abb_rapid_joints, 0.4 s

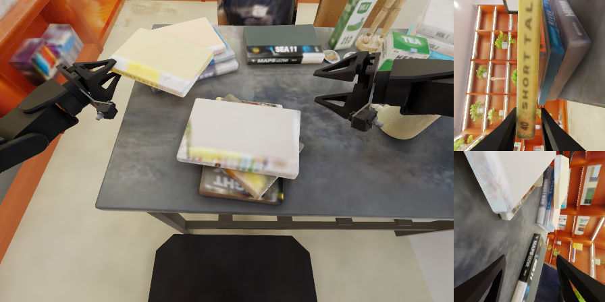R joints -78 63 107 -109 16 1 -11, 532 -164 83, 43 80 -41, 25 33 91, 60. L joints 30 -62 -59 89 -26 24 11, 603 293 63, 81 -58 0, 0 0 -100, 27. Torso joints 140. Base. Camera 216 26 387, 47 0 -88, 1 -100 0
T_ROB_R: MoveAbsJ [-78.2,63.1,106.8,-109.1,16.0,0.9,-11.1], vmax, fine, tool0;
T_ROB_R: g_MoveTo 59.6;
T_ROB_L: MoveAbsJ [30.0,-61.7,-58.7,89.1,-26.0,23.7,10.5], vmax, fine, tool0;
T_ROB_L: g_MoveTo 27.3;
Set_torso [140.0];
Set_base [0.0,0.0,0.0];

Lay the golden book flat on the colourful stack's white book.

T_ROB_R: MoveAbsJ [-79.4,63.1,104.8,-107.8,1.0,5.4,-6.0], vmax, fine, tool0;
T_ROB_R: g_MoveTo 61.1;
T_ROB_L: MoveAbsJ [31.4,-63.5,-58.6,91.7,-24.5,20.0,10.2], vmax, fine, tool0;
T_ROB_L: g_MoveTo 0.0;
